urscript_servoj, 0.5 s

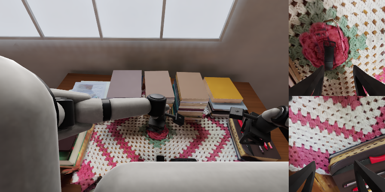R joints -61 82 -90 -108 30 27 -30, 342 -338 151, 9 15 -98, 87 -50 0, 57. L joints -41 23 -76 -99 -26 53 -63, 425 -5 84, -1 -4 -100, -97 26 0, 43. Torso joints 720. Base. Camera 61 61 672, 69 0 -72, 0 -100 0
servoj([-1.0733, 1.4261, -1.5662, -1.8893, 0.5189, 0.4658, -0.5194]) # right
rq_move(94) # right
servoj([-0.7209, 0.3973, -1.3179, -1.7259, -0.4454, 0.9168, -1.0981]) # left
rq_move(134) # left
set_torso([0.720])
set_base([0.000, 0.000, 0.0000])

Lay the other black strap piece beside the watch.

rq_move(89) # right
servoj([-0.7449, 0.3967, -1.3067, -1.6698, -0.4594, 0.8453, -1.1249]) # left
rq_move(130) # left
set_base([0.000, 0.000, -0.0002])
